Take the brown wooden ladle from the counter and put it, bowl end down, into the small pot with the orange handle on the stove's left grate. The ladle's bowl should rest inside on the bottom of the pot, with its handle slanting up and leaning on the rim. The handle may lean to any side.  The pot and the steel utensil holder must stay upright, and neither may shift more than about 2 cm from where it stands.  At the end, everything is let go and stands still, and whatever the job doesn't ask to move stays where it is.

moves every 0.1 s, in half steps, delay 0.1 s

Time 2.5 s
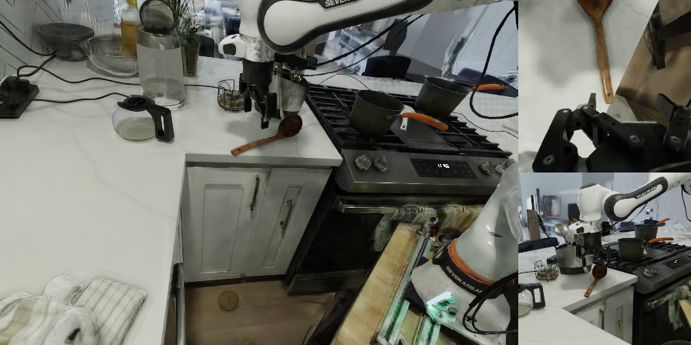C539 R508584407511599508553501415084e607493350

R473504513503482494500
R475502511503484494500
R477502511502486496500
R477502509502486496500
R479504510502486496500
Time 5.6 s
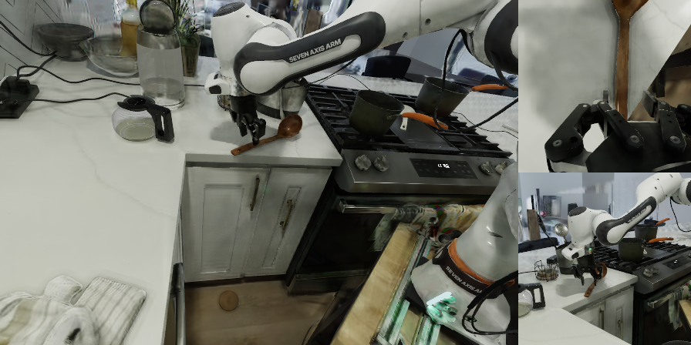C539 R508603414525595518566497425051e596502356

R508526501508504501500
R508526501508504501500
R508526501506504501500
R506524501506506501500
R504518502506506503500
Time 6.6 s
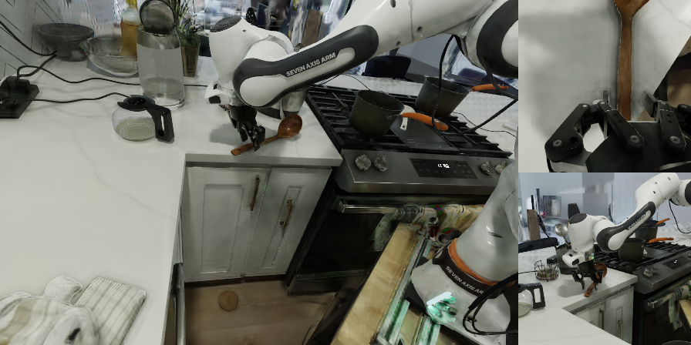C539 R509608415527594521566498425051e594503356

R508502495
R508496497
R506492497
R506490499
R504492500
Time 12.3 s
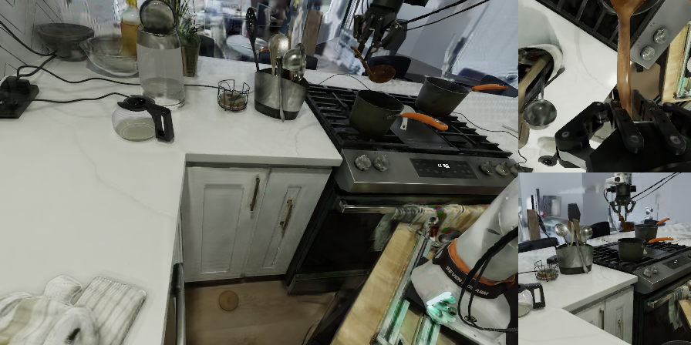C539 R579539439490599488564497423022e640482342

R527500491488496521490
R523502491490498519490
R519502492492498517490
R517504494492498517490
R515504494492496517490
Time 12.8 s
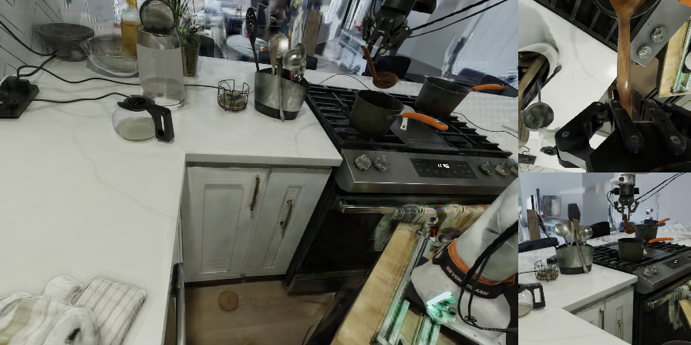C539 R584539440483597483564497423022e641482342

R516504496492498517490
R514504496494498515490
R508502495495498513490
R503500494497498510490
R499500492499498510490
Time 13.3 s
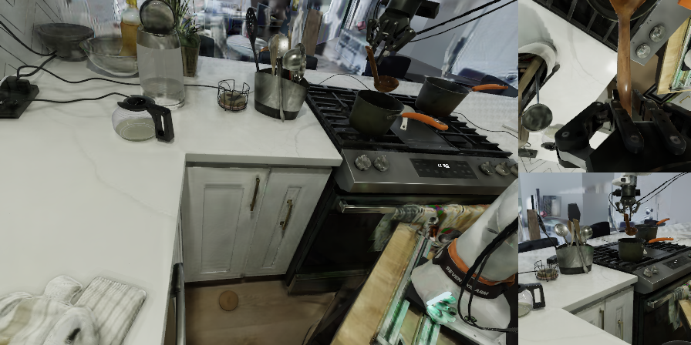C539 R587540441480596480564497423022e642482343

R499500492499498510490
R499500492499498510490
R499500492499498510490
R501500494499498508490
R502498496501498506490
R502496496
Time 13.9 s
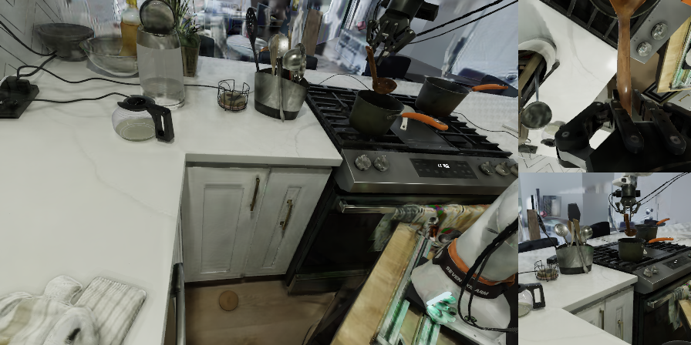C539 R587540440477595478565498424022e642482343

R500496496
R498496496
hold
hold
R496502502
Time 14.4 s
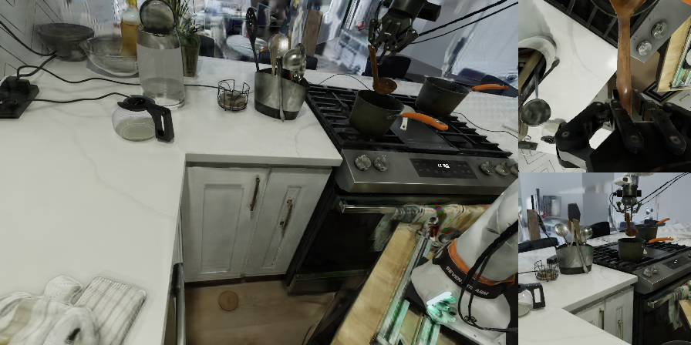C539 R587539439476595479565500424022e643482342

R496502502
R496502502
hold
hold
hold
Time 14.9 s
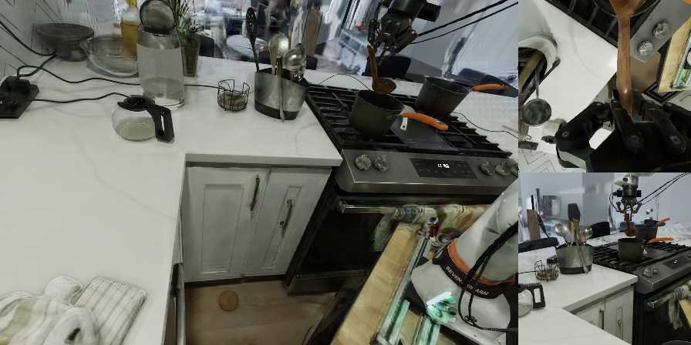C539 R587540440476595479565500424022e643482342

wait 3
R518514514493502507490
R535528528487502513490
R553546542480502522490
R564558549477500525490
R551546539480498518490
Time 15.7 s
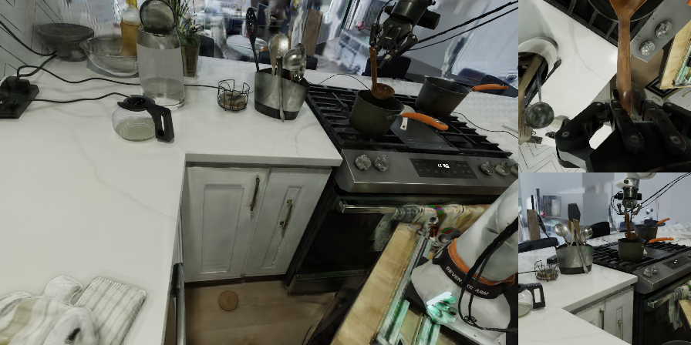C539 R591543443469592475564501423022e642483345

R542548536480498516490
R534542530482496516490
R527532527484496516490
R525532527485496514490
R521528524489496511490
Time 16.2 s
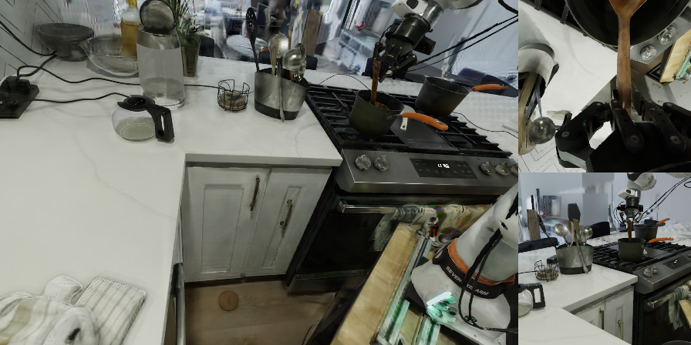C539 R599554448458584466563501422022e639485353

R516526518491496509490
R514520515491496507490
R511514513491496507490
R509508511492496505490
R509506509494496505490
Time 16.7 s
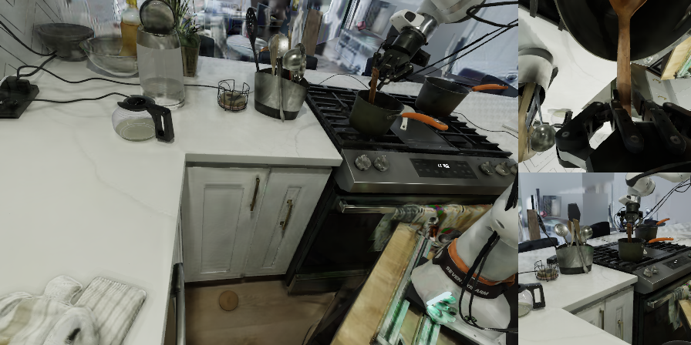C539 R601560451454581463563500422022e637487359

R507506507494496505490
R507506505494496505490
R507504505494496503490
R506504503496496502490
R504500504496496502490
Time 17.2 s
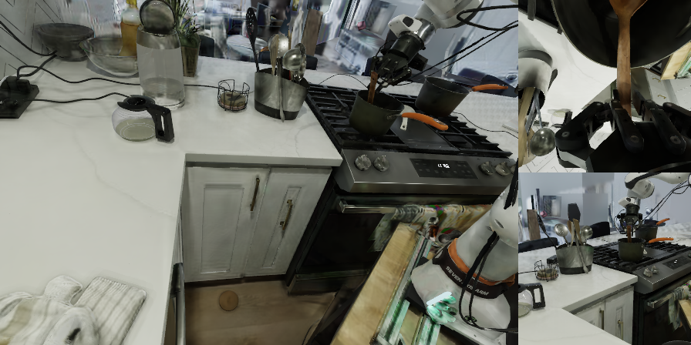C539 R602563451453580462563500423022e636487361

R504496504
R504494504
R504492504
R504492504
R504494504
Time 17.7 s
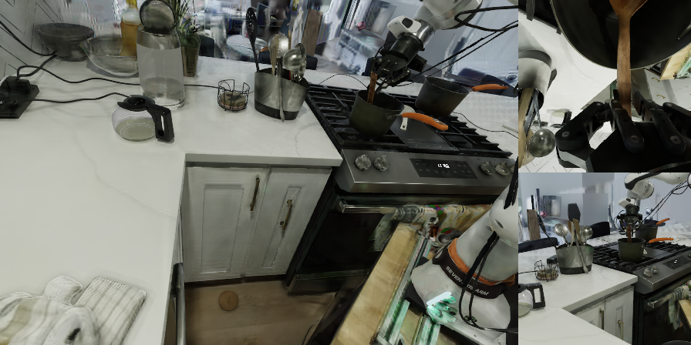C539 R602563451453579461564500423022e636488361

R504496504
R502498504
hold
hold
hold
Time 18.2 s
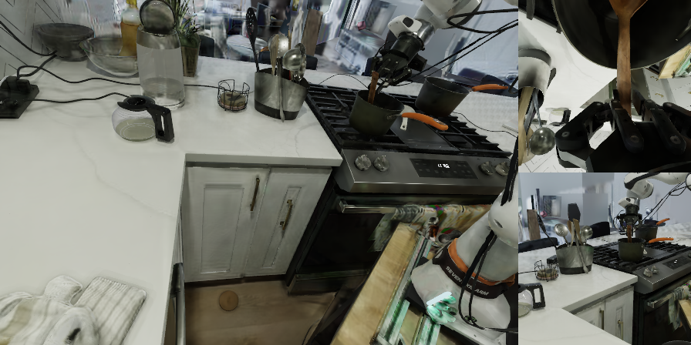C539 R602563452453579460565499424022e636488363

hold
R500498498500500500529
R500498498500500500529
R500500498500500500528
R500500498500500500519
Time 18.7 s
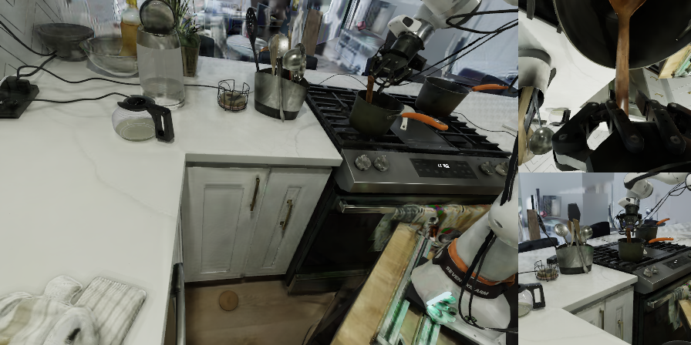C539 R602563452453579460565499424037e635489363

R500500498500502500509
hold
hold
hold
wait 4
R509480505502500500534
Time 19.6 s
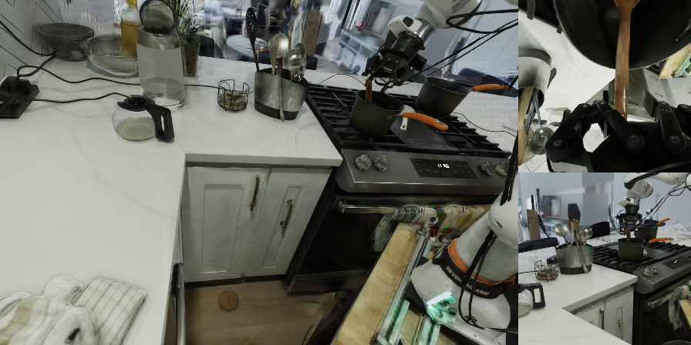C539 R602562452453579460565499424051e635489363

R517460512502500498534
R524418517509500489531
R527382521516500480521
R522368516519500474512
R517368508523500469500
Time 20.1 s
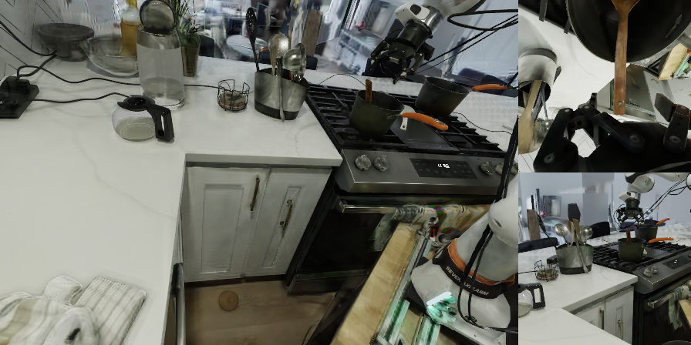C539 R605552455455582464564501423083e636488362

R508410503515500476500
R504452500508498483500
R504488500501498488500
R504508502499498488500
R504512504497500490500
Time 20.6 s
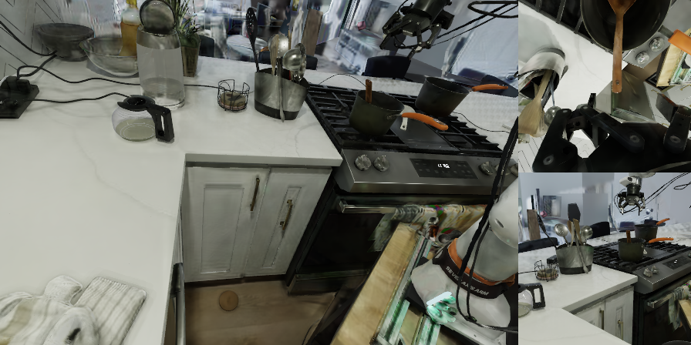C539 R606537455462588472564503423085e638486358

R502510504497500490500
R500508504499500492500
R500502504
R500498504
R500496504
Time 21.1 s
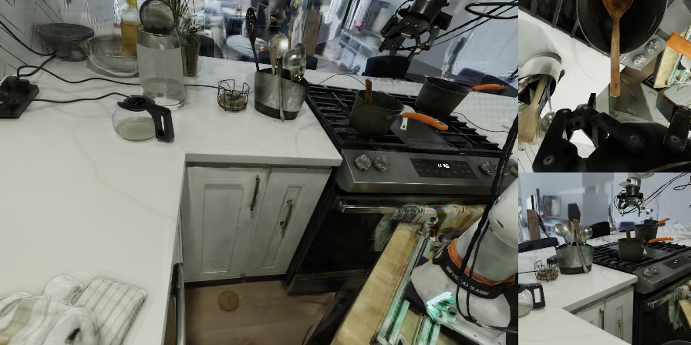C539 R607539455466589471564499423085e637486358

R502496502
hold
hold
hold
hold
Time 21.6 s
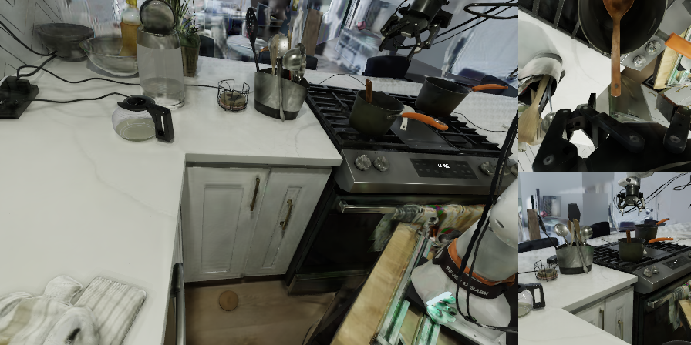C539 R607538456466590471564499423085e637487358

hold
hold
hold
hold
hold
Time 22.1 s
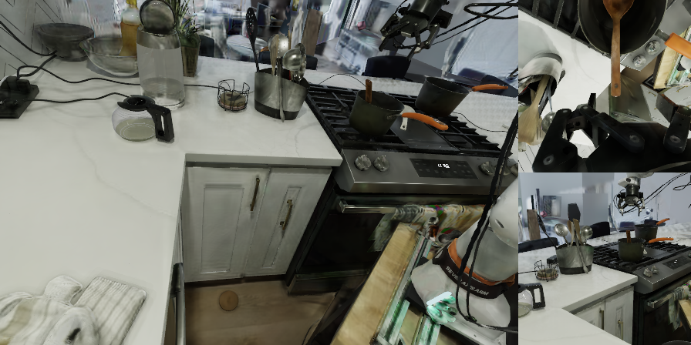C539 R607538456466590471564499423085e637487358

hold
hold
hold
hold
hold
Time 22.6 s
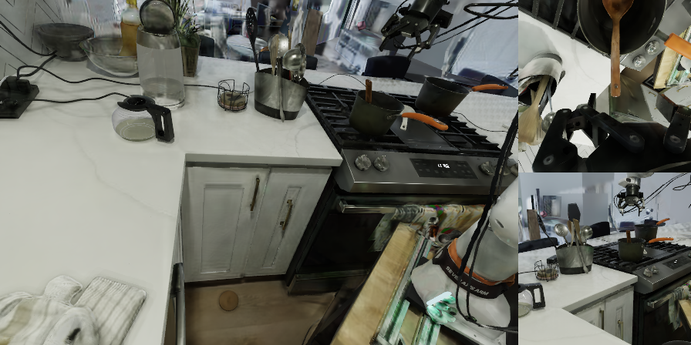C539 R607538456466590471564499423085e637487358

done
